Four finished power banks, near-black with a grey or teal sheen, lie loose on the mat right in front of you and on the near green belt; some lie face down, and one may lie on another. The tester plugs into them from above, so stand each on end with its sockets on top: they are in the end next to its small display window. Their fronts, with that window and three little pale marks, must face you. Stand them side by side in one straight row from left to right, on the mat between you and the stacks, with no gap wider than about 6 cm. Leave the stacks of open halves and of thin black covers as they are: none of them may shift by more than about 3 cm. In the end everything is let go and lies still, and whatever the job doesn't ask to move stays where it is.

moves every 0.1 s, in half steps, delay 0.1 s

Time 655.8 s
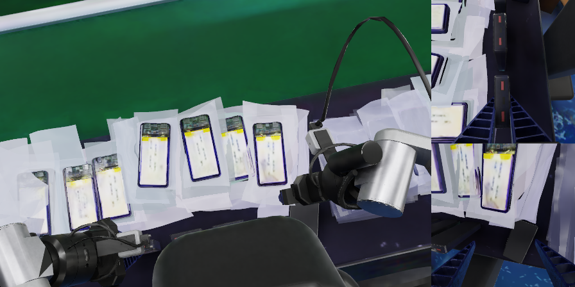C578 R547757280476597504596523516095e622673257 L467760253557581514523500403030e387653221

R541536489481530465500 L488484499500500500519
R543534489483530467500 L480470496
R537526492489522477500 L472456496e493462456
R530520494495512487500 L467450493e493458439
R519512496497506493500 L475462494
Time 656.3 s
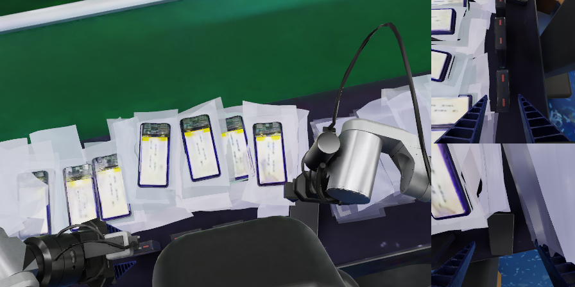C578 R556764278498600495600501494095e615682263 L461752252558581513523500403049e386647215

R511506496 L484474497
R506502499 L492488498
R504502499 L498496502
R504502499
R504502501
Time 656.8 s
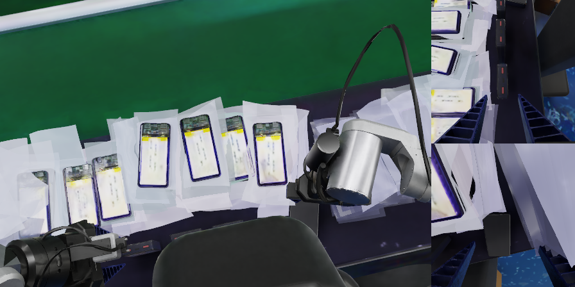C578 R556765277499600495600500493095e615682262 L459749251557581513523500403049e386643210

R504500501
hold
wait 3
R492516482502500500500
R483532464504498499500
R471554438506496501500
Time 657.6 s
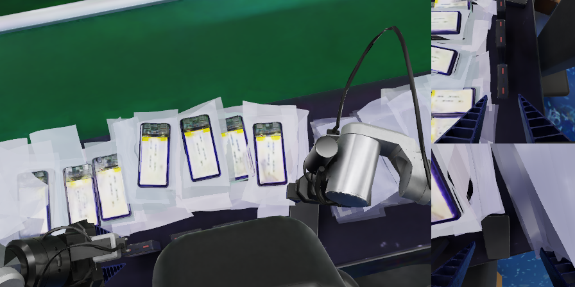C578 R556768275501600497600499492095e614685261 L459749251557581514523500403049e386643210

R464568431508498502500
R477568448
R491560477
R502548500
R499538496
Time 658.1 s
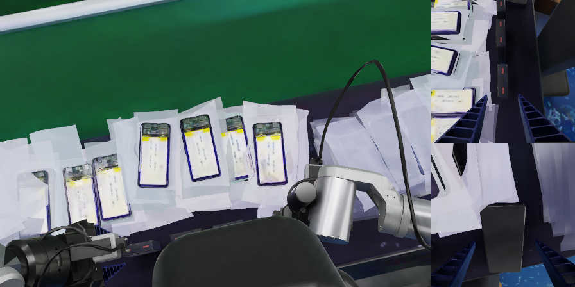C578 R551784266500600500600500493095e611694255 L459749251557581514523500403049e386643210

R498520498500500500460
R499506496500500500460
R496500499500500500460 L497486512
R498500498500500500460 L495470523
R498476498500500500460 L497452540510508502500
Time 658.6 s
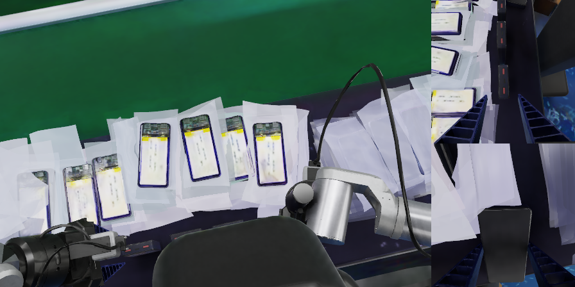C578 R551786266500600500600500493065e611695254 L459746253558581513523499403049e386641210

R498452500500500500460 L502440548520516504500
R492438507503512503490 L520438549523522505500
R489436512505528505490 L533442546525524508500
R487444513505536505490 L543444544527524508500
R483452521505540505490 L548446543525524506500
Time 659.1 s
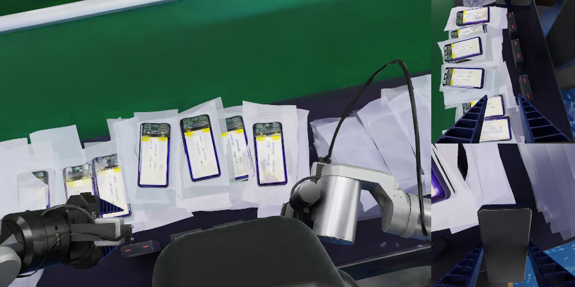C578 R550773268499600502597501475065e613692254 L464731265556581519504521402049e387637211

R481458520505540507490 L546448541523524505500
R479460522505540507490 L542450540523522507500
R485470513503528505490 L532462530517516506500
R488480510503516505490 L520474519512510503500
R493490503500508502490 L508490508506504501500e499508504
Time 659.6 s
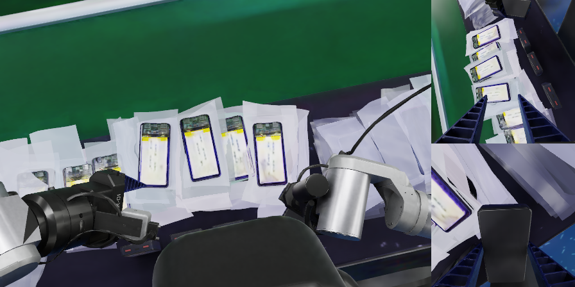C578 R547765272497600506585506447065e613692254 L473720274555580524487537408049e388637217

R496496499 Le498510502
hold
hold
hold
hold
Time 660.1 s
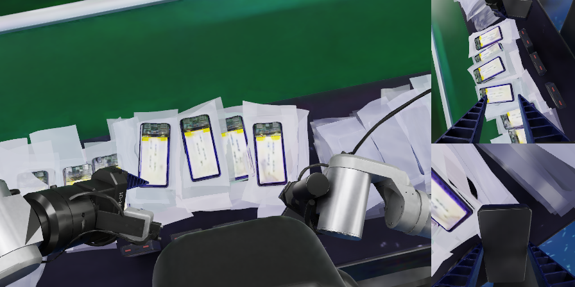C578 R547764272497600506584506447065e612692255 L473719274555580524486538408049e388638218

R482482515494496507490 L509492506502504500500
R468466526485492513490 L520484513507508504500
R449444554479490520490 L531472525515512505500
R437432562474488525490 L541466528519518506500
R433426571473488529490e463470582 L544462530519518506500
R434426567471488528490e456468580 L544462530519518508500
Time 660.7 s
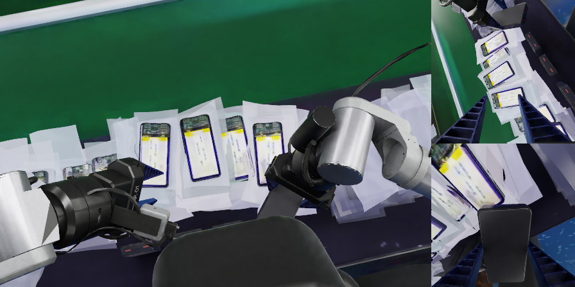C578 R533750281477595481589512455065e605690268 L481713279555579527473547416049e391638227

R435428570474488527490 L542462534519518508500
R433428563473488529490 L542462534519516508500
R433426563473490531490 L542462534519516508500
R433424563470490532490e421462569 L544462532519518508500
R435428561473490531490e414450565 L542462532519518508500
